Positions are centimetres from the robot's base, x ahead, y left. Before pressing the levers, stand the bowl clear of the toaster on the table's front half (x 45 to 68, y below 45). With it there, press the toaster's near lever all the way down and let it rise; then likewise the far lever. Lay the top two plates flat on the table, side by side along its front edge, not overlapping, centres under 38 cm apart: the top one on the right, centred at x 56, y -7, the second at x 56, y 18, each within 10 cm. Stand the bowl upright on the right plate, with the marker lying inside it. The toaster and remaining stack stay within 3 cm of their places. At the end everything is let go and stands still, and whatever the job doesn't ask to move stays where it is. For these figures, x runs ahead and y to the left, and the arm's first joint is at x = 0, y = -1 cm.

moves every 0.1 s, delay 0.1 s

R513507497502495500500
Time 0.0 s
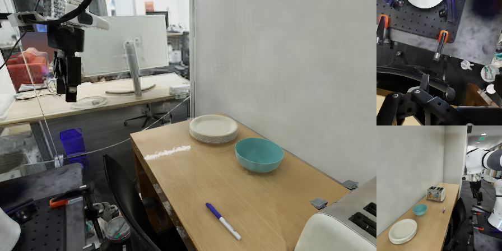C527 R421546380483597480436504577089e358449305

R526515494503490500500
R538521491504485500500
R545526488505483500500
R546527488505483500500
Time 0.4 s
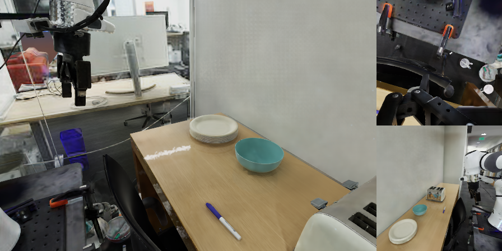C527 R427549379485597482429502570089e360447306

R546527488505482500500
R546526488505482500500
R546525489505482499500
R546525488505482499500
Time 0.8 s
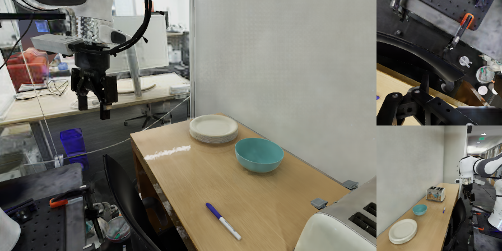C527 R440557376488598485418499557089e367444311

R547526488505482499500
R546526488505482499500
R546526488505482500500
R547526488504481500500
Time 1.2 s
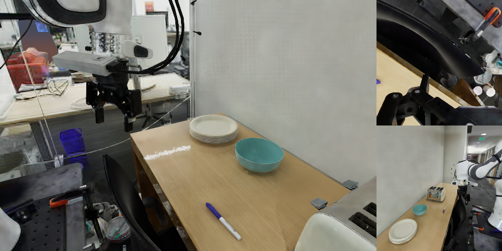C527 R452564373491599489410496542089e375442315

R548524489504482499500
R550523490504482499500
R551523490505481499500
R551523490504481499500
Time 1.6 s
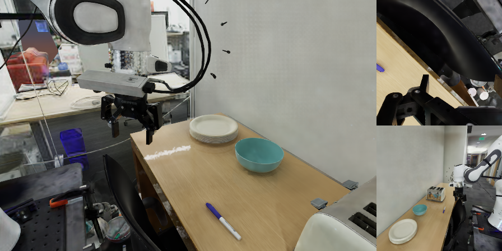C527 R463571370492599493404494526089e385440321

R551524489504482499500
R551525490504482499500
R550525491505482499500
R550525492506482500500
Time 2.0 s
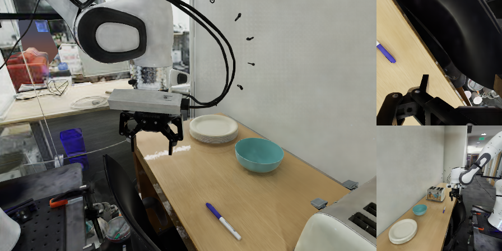C527 R476578366494600496400494507089e396441326

R551525492506482500500
R551525492506483499500
R552525491505483499500
R552526491505482499500
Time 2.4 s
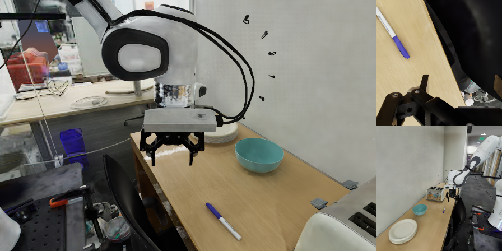C527 R488585364494600500401494490089e408443333

R551525492505482499500
R552526492506482499500
R552526492506482499500
R551525493506483499500
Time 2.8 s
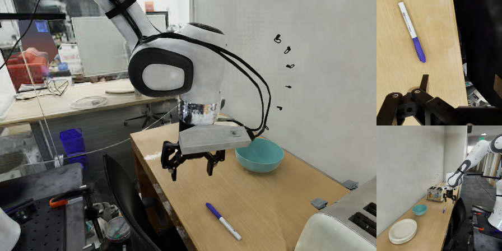C527 R501592360493600504404495472089e420448338

R538519497505488499500
R534516499505489499500
R530513501505490499500
R528511502505490499500
